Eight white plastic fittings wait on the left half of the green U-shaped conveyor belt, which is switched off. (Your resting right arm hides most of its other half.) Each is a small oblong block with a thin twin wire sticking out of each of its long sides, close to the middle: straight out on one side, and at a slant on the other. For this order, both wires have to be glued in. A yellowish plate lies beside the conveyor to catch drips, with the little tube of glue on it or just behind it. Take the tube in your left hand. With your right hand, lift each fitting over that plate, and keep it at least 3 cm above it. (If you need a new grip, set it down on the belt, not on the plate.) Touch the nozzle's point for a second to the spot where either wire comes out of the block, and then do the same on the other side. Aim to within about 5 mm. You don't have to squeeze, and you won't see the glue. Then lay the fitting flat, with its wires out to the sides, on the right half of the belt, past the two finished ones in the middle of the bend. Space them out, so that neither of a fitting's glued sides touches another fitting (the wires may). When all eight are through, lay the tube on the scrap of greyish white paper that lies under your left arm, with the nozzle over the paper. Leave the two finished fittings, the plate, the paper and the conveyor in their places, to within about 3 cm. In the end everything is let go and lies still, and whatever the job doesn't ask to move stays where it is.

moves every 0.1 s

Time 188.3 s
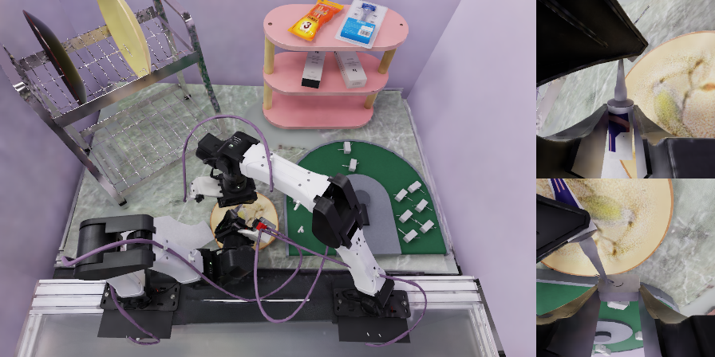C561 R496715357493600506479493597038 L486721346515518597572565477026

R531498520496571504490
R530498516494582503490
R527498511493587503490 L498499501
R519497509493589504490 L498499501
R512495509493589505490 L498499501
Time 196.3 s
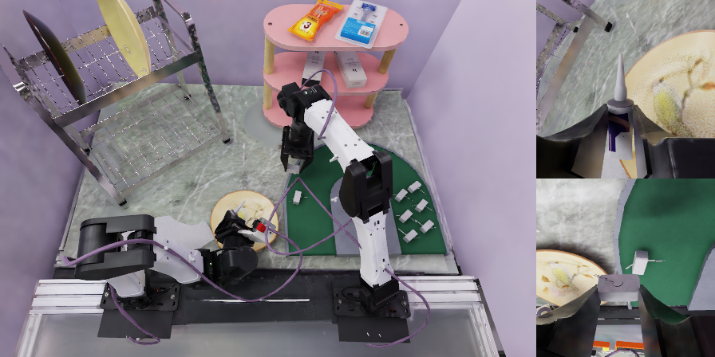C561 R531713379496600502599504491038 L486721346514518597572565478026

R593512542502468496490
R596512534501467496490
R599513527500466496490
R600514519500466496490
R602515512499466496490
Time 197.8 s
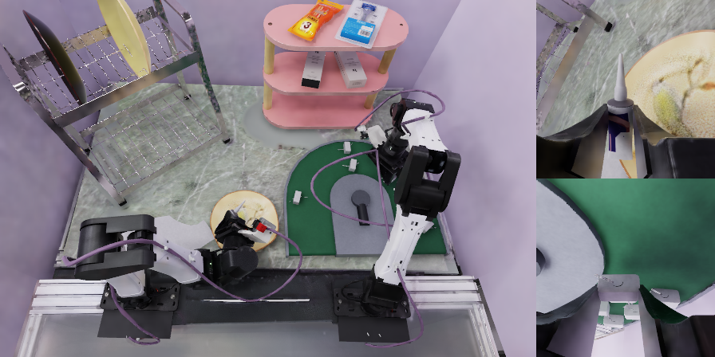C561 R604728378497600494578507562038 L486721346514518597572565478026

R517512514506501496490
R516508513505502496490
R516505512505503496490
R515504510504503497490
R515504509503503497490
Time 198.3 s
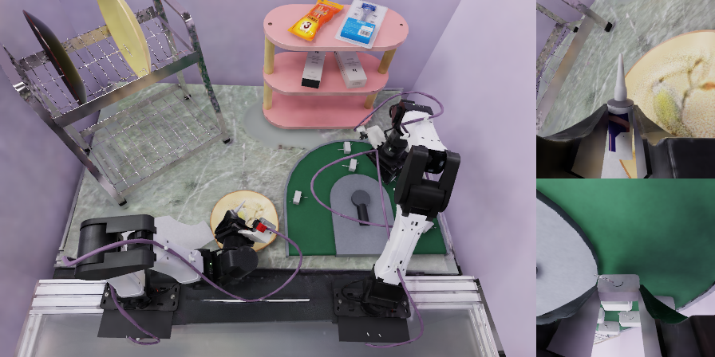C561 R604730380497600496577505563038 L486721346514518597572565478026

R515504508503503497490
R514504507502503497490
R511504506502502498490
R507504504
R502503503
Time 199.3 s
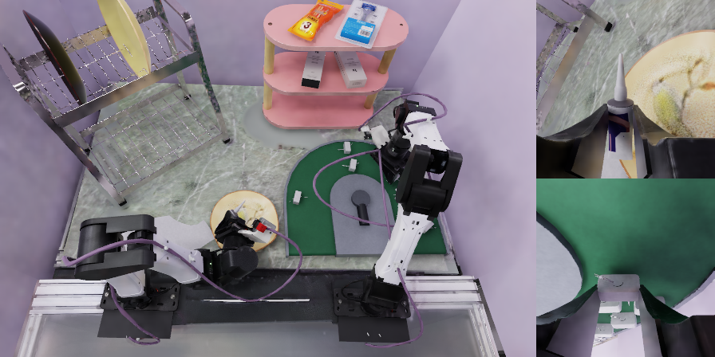C561 R608731381500600498579501561038 L486721346514518597572565478026

R499498501
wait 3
R499503499
R500506499
R500509499
R499511498
R499512496
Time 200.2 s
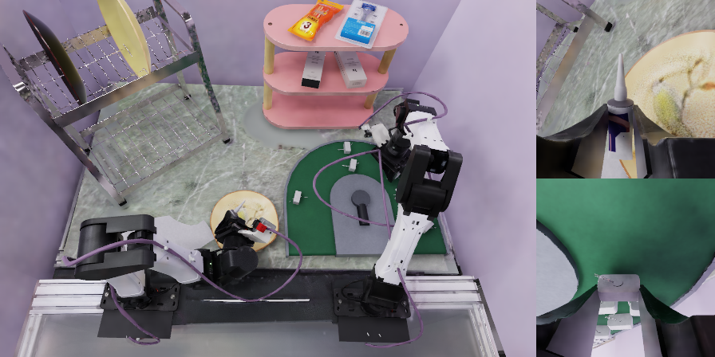C561 R609731383500600501579499561038 L486721346514518597572565478026

R499513494
R498512493497500501490
R498510493497500501490
R498509493497500501514
R498508493497500501511
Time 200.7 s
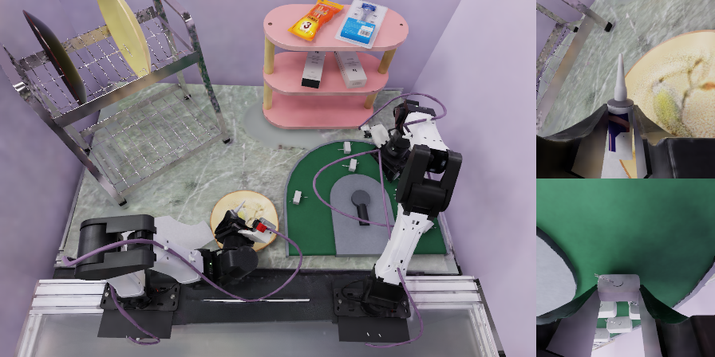C561 R609732383500600501579499561044 L486721346514518597572565478026

R498508493497500501511
R498507494
R499505496
R499502498
R500495499
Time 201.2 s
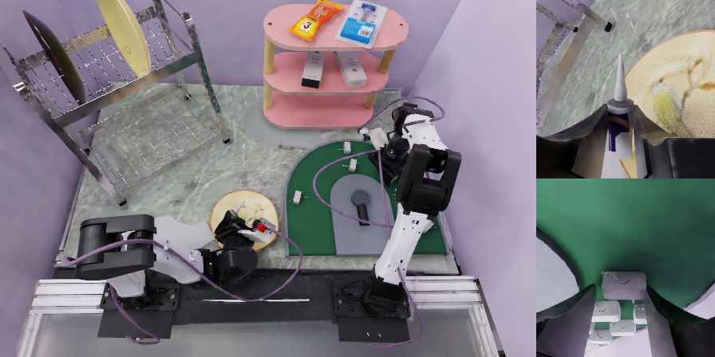C561 R608734381500600498579501561049 L486721346514518597572565478026

R500489500
R498474500
R497460501
R477450504501495499508
R457447504501492499508
R431458500500487499506
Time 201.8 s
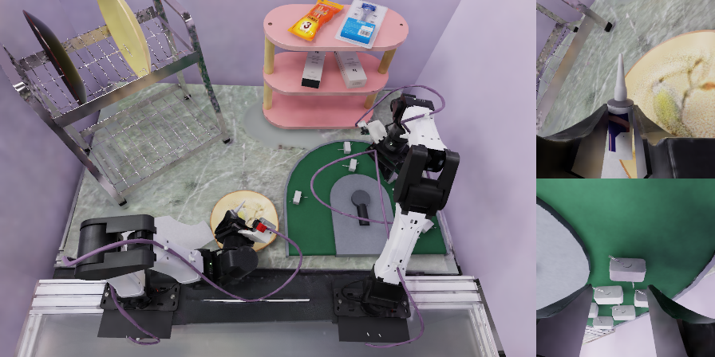C561 R603726383500600497575502566057 L486721346514518597572565478026

R413466498501484499500
R408472493502483499500
R411475488503483499500
R415479480503484499500
R418482473502484499500
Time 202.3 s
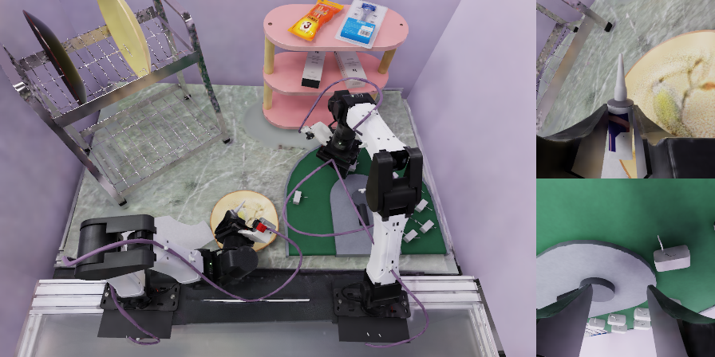C561 R566722382501600496552503586057 L486721346514518597572565478026

R422483466502484499500
R426483463503484499500
R437485462503487500500
R446487465504489500500
R460494474504493501500
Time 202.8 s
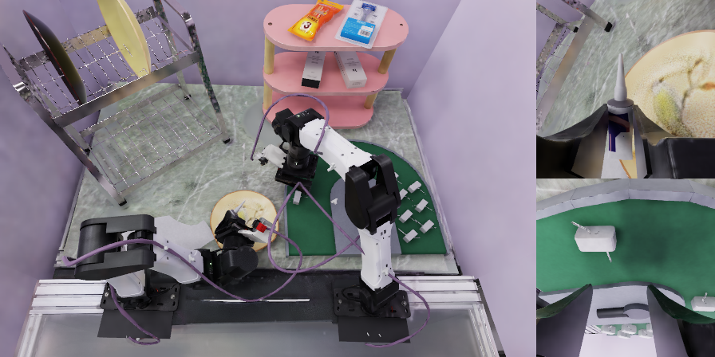C561 R538723368504600494528505596057 L486721346514518597572565478026

R469501483505496501500
R481503492505500502500
R487502498505503502500
R492498502505504502500
R495494503505503502500
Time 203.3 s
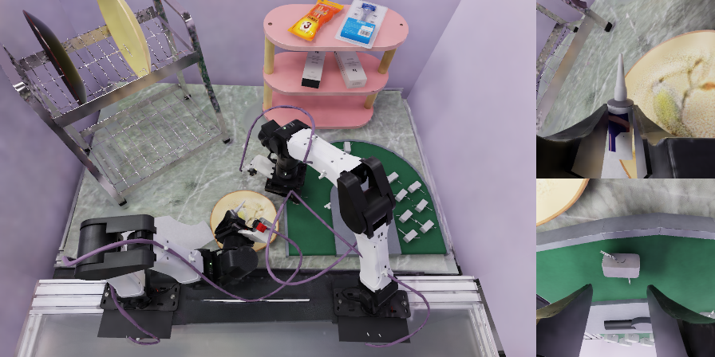C561 R532727365503600495524504597057 L486721346514518597572565478026

R496493501504503501500
R497492500503502501500
R497491500503502501500
R497491500503502501500
R497492500503502501500
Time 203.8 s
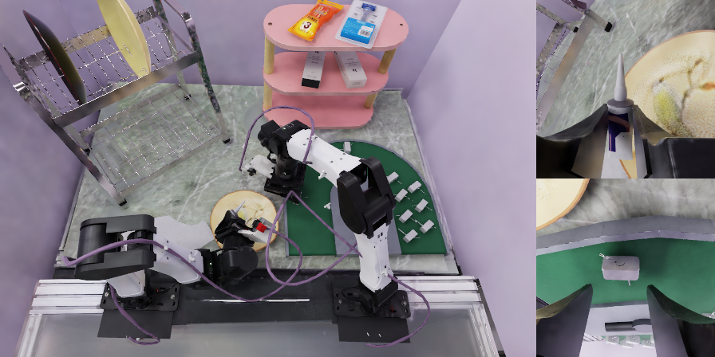C561 R532727365503600496525503597057 L486721346514518597572565478026

R498492500503501501500
R499492501
R500493501
R500497501
hold
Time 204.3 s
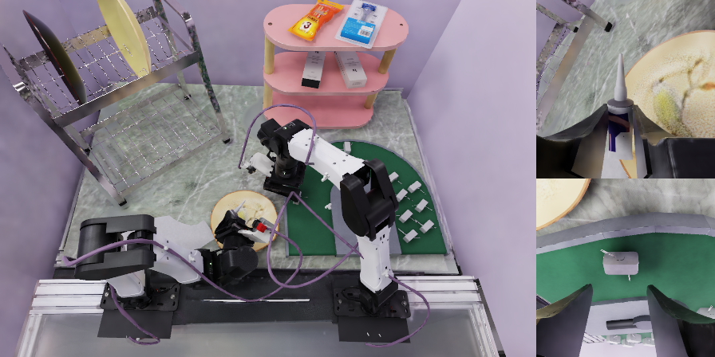C561 R531724365502600499526501597057 L486721346514518597572565478026

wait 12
R501505499
R502508499
R503514499
R503519499
R503520500500499500500
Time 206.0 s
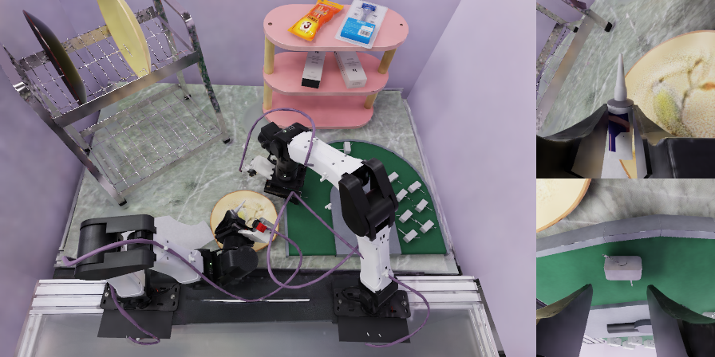C561 R532728364503600498526501597057 L486721346514518597572565478026

R502519501
R501516502
R500514503
R501512503
R502511501
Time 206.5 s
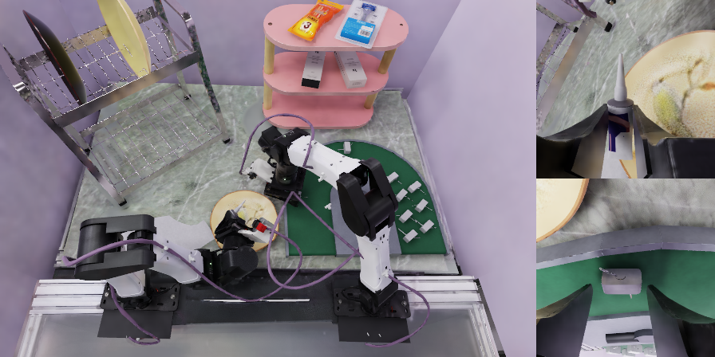C561 R531731364502600500526500597057 L486721346514518597572565478026

R503510500
R503508500
R503507500
R503507499
R503507499
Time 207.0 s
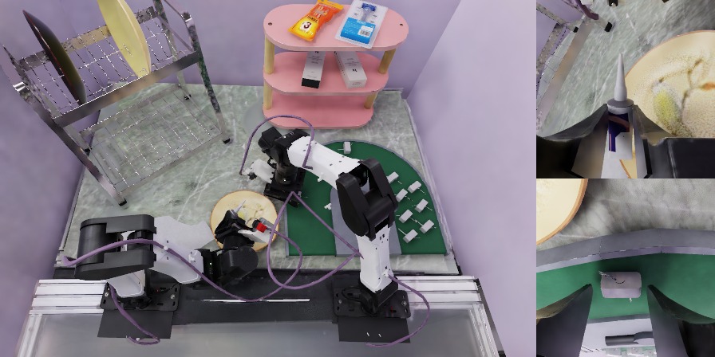C561 R531732365502600500526500597057 L486721346514518597572565478026

R503506499
R502504499
hold
hold
hold
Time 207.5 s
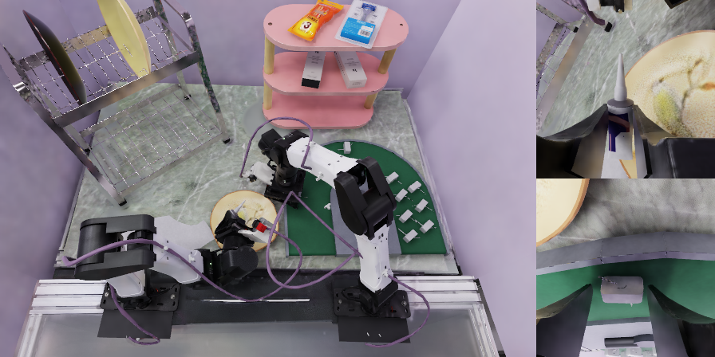C561 R532734364502600498525501597057 L486721346514518597572565478026

hold
R500499500500500500460
R500499500500500500460
R500499500500500500460
R500499500500500500463
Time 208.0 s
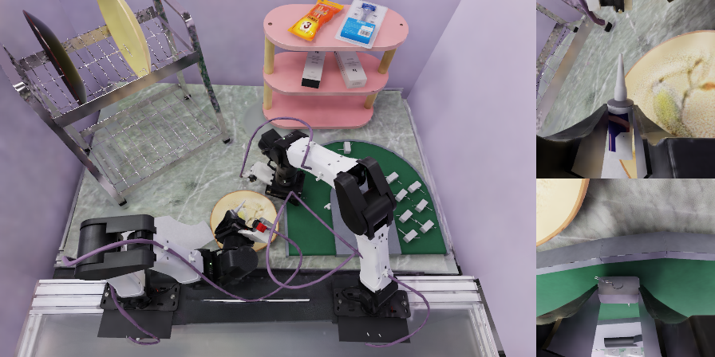C561 R532734364503600498525501597038 L486721346514518597572565478026

R500499501500500500463
R499499501500500500463
R499495501
R499490501
R500478500499499500490
R500466498499498499490
R487454499500491500490
R476448497500485501490
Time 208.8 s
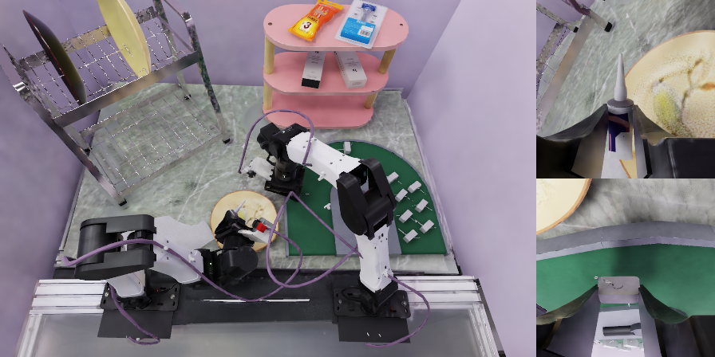C561 R530726366502600499522501598038 L486721346514518597572565478026

R460455495500477501490
R448467492499471500490
R446484487498468499490
R450493485499467499490
R460494481500471500490
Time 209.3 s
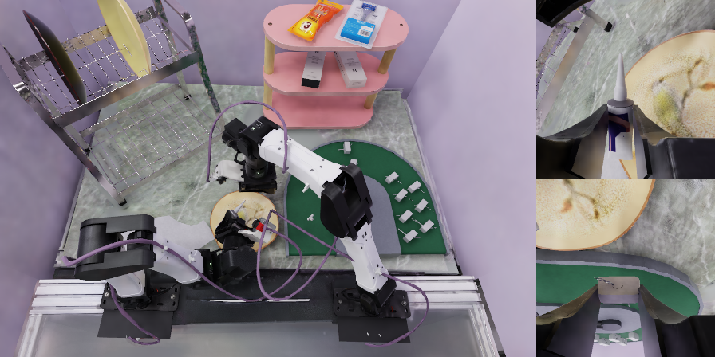C561 R510717365500600502486498599038 L486721346514518597572565478026

R465491481502475502490
R471491481502484502490
R476492482502491502490
R481492488502496503490
R486494492502499503490
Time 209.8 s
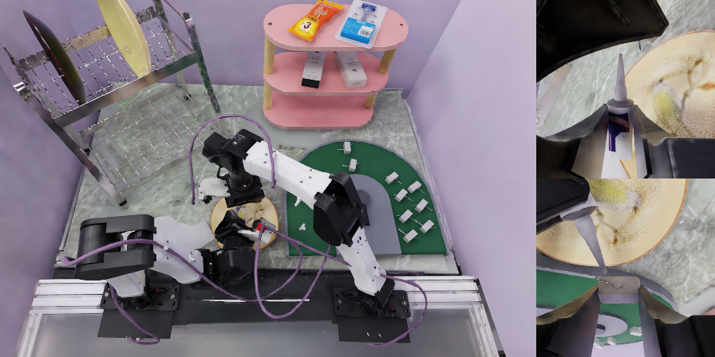C561 R500717358499600503467497594038 L486721346514518597572565478026

R490494497502500502490
R493494499502501502490
R494494500
R494494500501502502490
R495494500501502502490
R494494500501502502490
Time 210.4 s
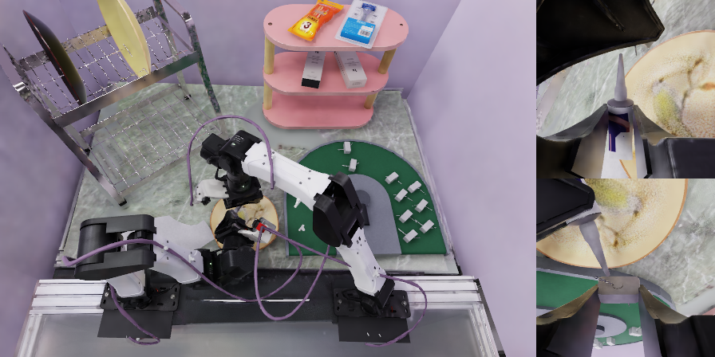C561 R499716358498600504467496594038 L486721346514518597572565478026

R495495500
R497497499
hold
hold
hold
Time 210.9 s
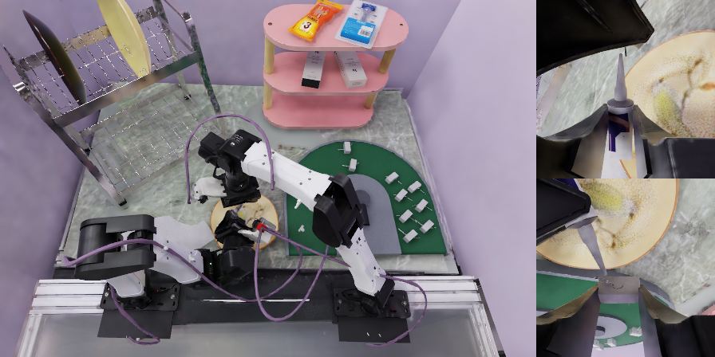C561 R498715358496600505468494595038 L486721346514518597572565478026

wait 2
R498501498500499500490
R495500496500498500490
R493500494501497501490
R491500493501497501490
R492499494501497501490
R494499495
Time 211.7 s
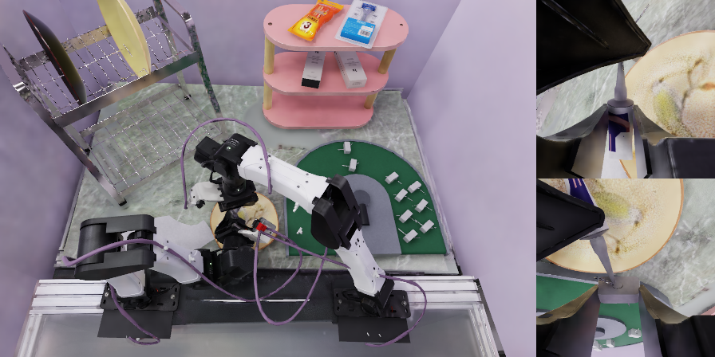C561 R496715355496600505466494594038 L486721346514518597572565478026

R496499498
R497499500
R497499500
R496499500
R496499500
R496499500
R497499500
R497499500
R498499500
R498499500
R498499500
R498499500
R498499500
R498499500
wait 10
R503500505500503501490
R507500511500506501490
R513501515499519502490
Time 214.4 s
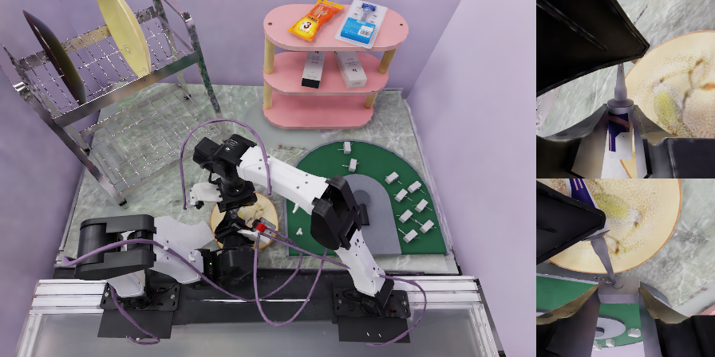C561 R495715355496600505466494594038 L486721346514517597573565478026

R518501519499531503490
R522501520498553505490
R525502519497569505490
R522502515495580506490 L498499501
R517501512495585506490 L498499501
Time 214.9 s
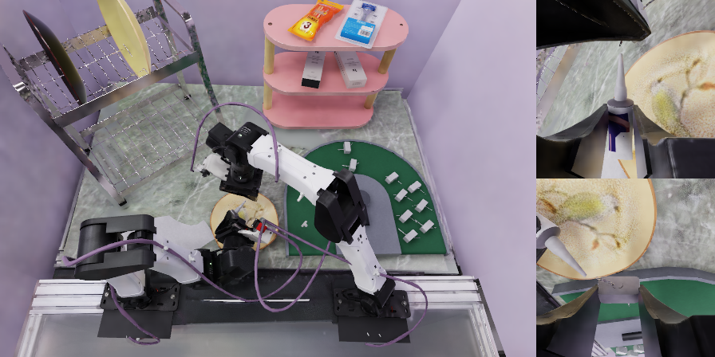C561 R501715359494600506529496596038 L486721345515518597572565477026

R510501510494586507490
R505501510494587507490
R500501511494587507490
R496500513493587507490
R494500512494579506490
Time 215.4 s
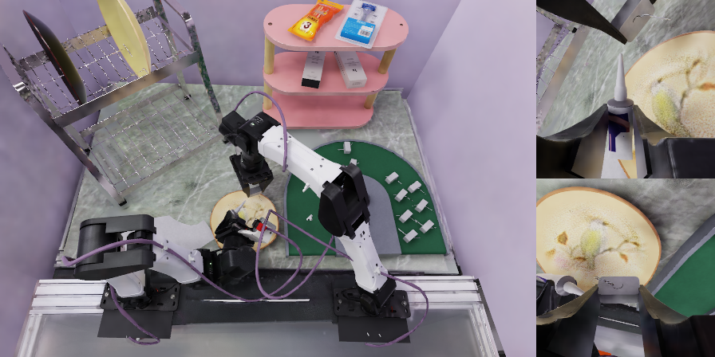C561 R499715360492599508595506529038 L486721345515518597573565477026

R492500511494572505490
R494501506495556503490
R495502502495542501490
R498503498497526499490
R500503495498515498490
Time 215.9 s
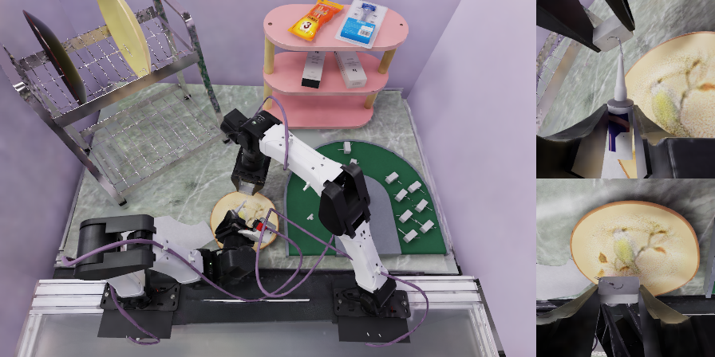C561 R493714360490599507596511474038 L486721345515518597573565477026

R504503496498508497490
R506503497499505496490
R509504499499504496490
R510504501499503496490
R511504502499503496490
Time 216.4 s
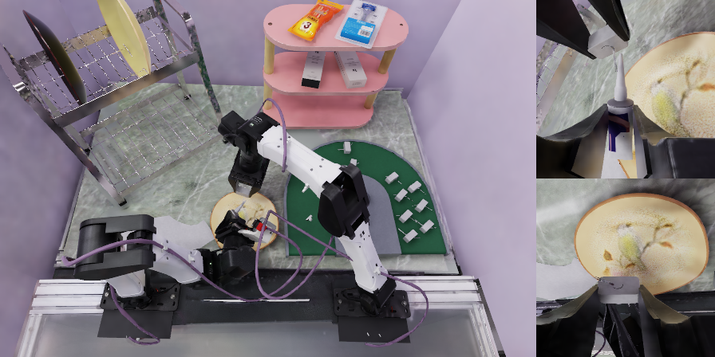C561 R492714359490599507595512471038 L486721345515518597573565477026

R511504501499502496490
R510503502500502496490
R509503501500502496490
R508503501500501497490
R507503500
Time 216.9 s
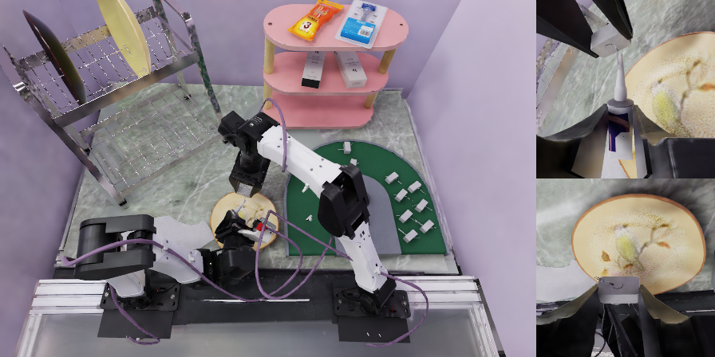C561 R493714359492599507595510470038 L486721346515518597573565477026

R505503500
R504502500
R502500501
R501499502
R501499501
R501498501
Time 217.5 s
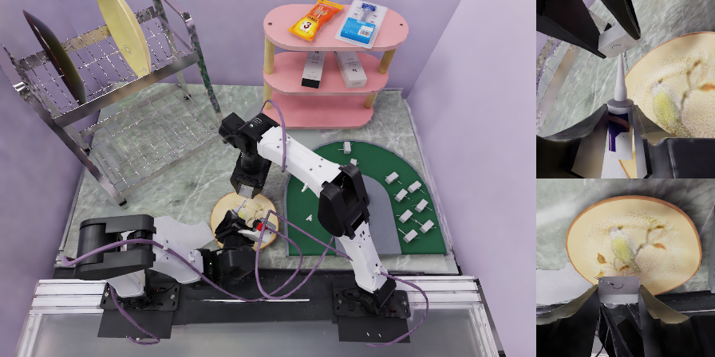C561 R494716359494600506595508469038 L486721346515517597573565477026

R500498501
R499497501
R499497501
R499497501
R499497500
R499497500
R499497500
R499497500
R499497500
R500497498500500500490
R500496496499499499490
R499496494
R498496492499498499490
R495496491
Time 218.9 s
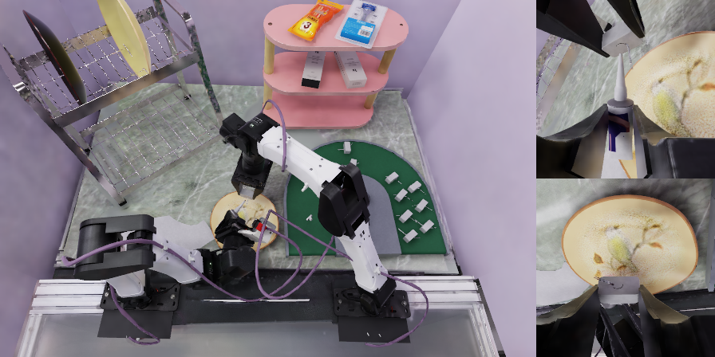C561 R495716358495600505595506469038 L486721346515518597573565477026

R494496491499497500490
R494496491500497500490
R492496490500497500490
R492496490500497500490
R492496491500497500490
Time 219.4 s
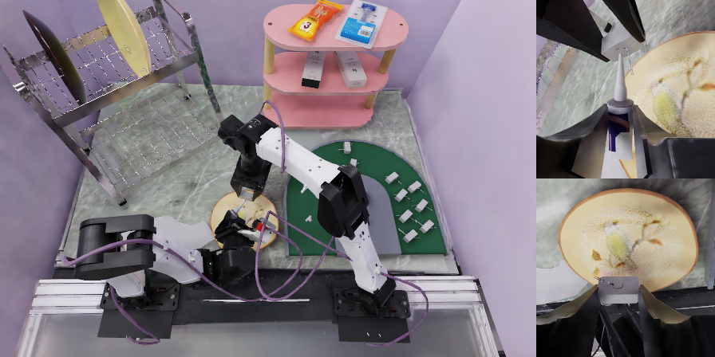C561 R494716357495600504595506471038 L486721346515518597573565477026

R494496494
R494496495
R495497496
R495497496
R495498496
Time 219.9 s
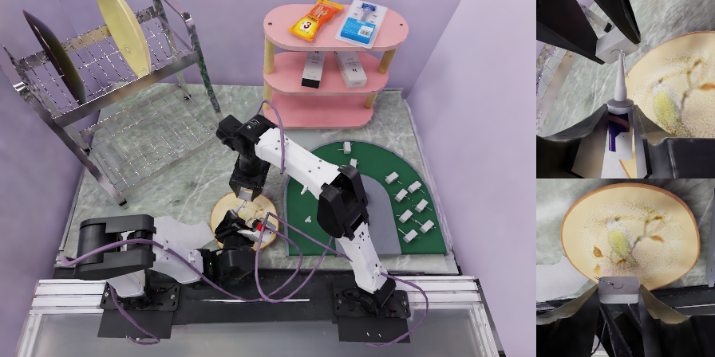C561 R493715356495600505596506472038 L486721346515518597573565477026

R497500497
R499502499
R500503498
R500503498
R500503499
R500503499
R500503499
R500503499
R500503499
R500503499
R500503499
R500503499
R500502499
R500502499
hold
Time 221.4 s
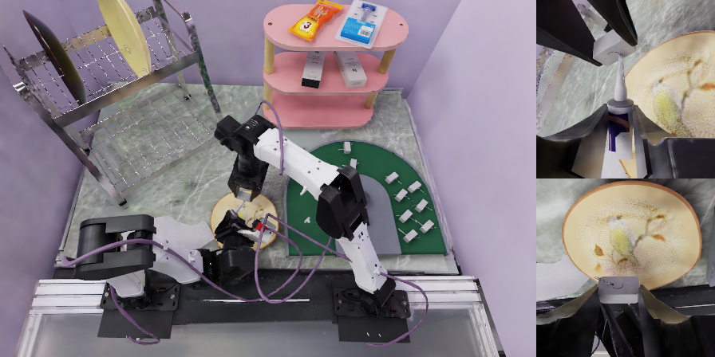C561 R493714356495600505596506472038 L486721346515518597573565477026

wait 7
R504500505
R508500510
R518500522
R527500534
R543499550501497500490
R556498563502494501490
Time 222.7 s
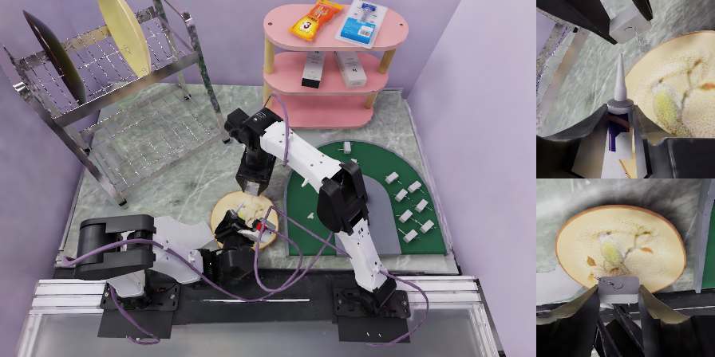C561 R500716363496600502596504473038 L486721346515518597573565477026

R568497567503486500490 L498497500
R574498566503479499490 L496495500
R580499559503470498490 L490490501498499498490
R584500552504465498490 L483488502495498498490
R589500543504460497490 L474492503491496496490
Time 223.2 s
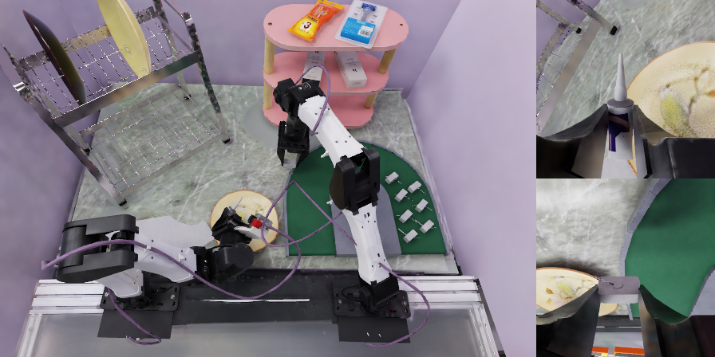C561 R529717386497600502600503494038 L483715346514517598577560478026

R592499541505457497490 L469498503487495493490
R594498536506455497490 L467507501483493491490
R596499533505454496490 L467512500480492490490
R598500525504454495490 L469515499478489487490
R600501521503454495490 L470514498477487485490
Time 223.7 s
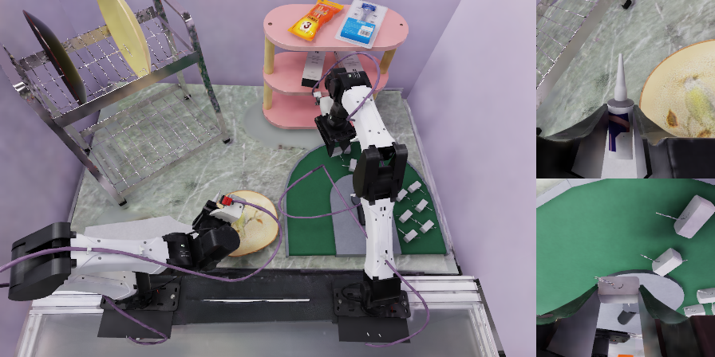C561 R565717396498600503592501540038 L470713348506531595588543480026

R597501513501457495490 L469515497476483483490
R595502507500459494490 L468515495475481481490
R587504500498464495490 L468514494475477480490
R580506497497467495490 L469513492475475480490
R564514497497475497490 L470512490476473480490
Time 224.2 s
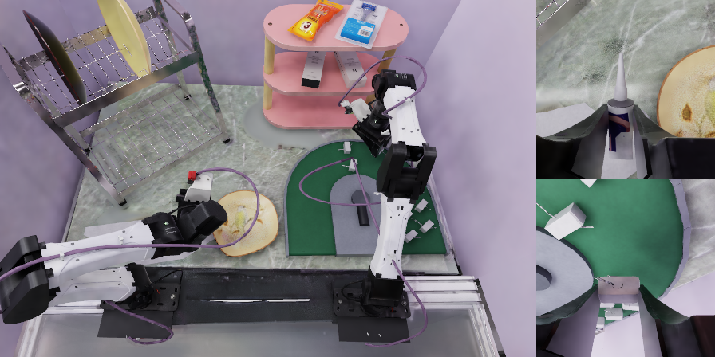C561 R597719398500600500569500572038 L457715350491554584598517500026

R550524497496482498490 L470512488478471481490
R532532498497488499490 L469511486480469482490
R519535503499492499490 L470510484481467483490
R513529505502495498490 L470508483483466485490
R511520508504498498490 L471508482485465487490
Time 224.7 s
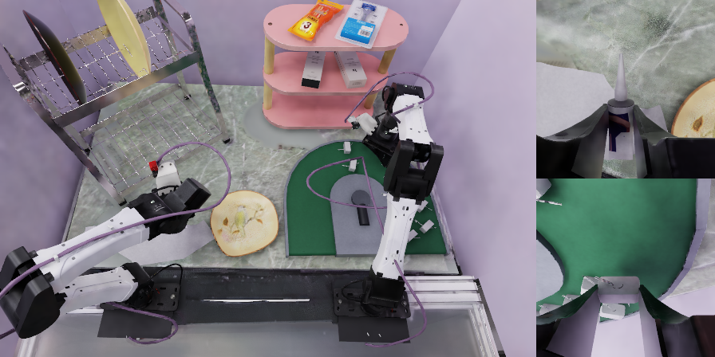C561 R605729395499600493559506580038 L445717348474571565593499538026

R511511508505499498490 L471507480487466490490
R511503509505500498490 L471507478488467492490
R511501507504500498490 L471505477490468494490
R510500505503500498490 L471504476492469495490
R510500504503500498490 L472504476493472497490
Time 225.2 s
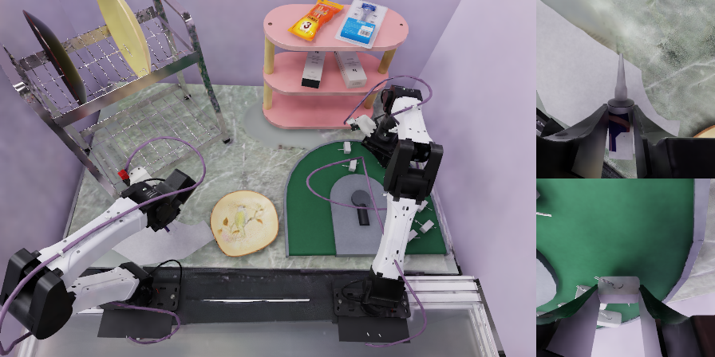C561 R605731396500600495559504581038 L434719343459580544571497571026

R510500504503500498490 L472504476494475498490
R510500503503500498490 L472506476495480499490
R508499501 L472510475495484500490
R506498500 L476519476494490501490
R502495501 L482526478493495501490
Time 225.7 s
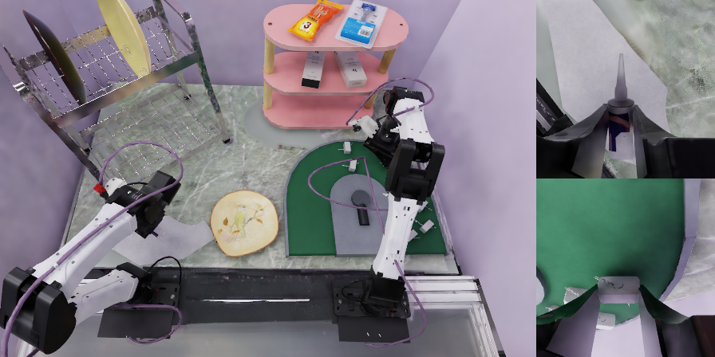C561 R608733397501600497559502581038 L424721338452580535553495584026

R500495501 L490524485493498501490
R499495500 L496520492495500500490
R499495500 L500512496496501500490
R499495500 L500509496496501500490
R499494500 L500506495495501500490
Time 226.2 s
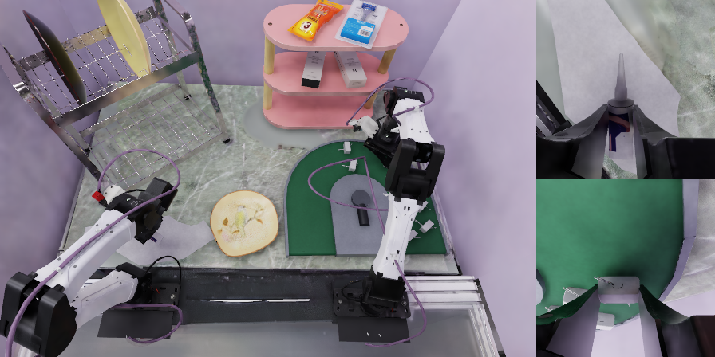C561 R608733397501600497559502581038 L422726337452580535552495585026

R499495500 L499506493494501501490
R499495500 L499506492494500501490
R499496500 L498506492494500501490
R499498500 L498506492494500501490
L498504493495500500490
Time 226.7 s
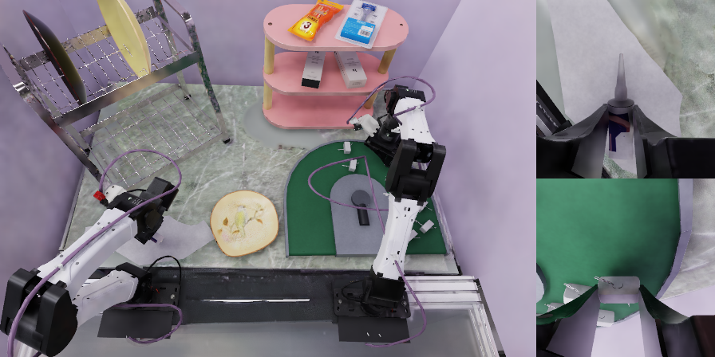C561 R608731397502600498559501581038 L423727336452581533553497585026

L498503494497500500490
L499501495
L499500497
L500499498
hold
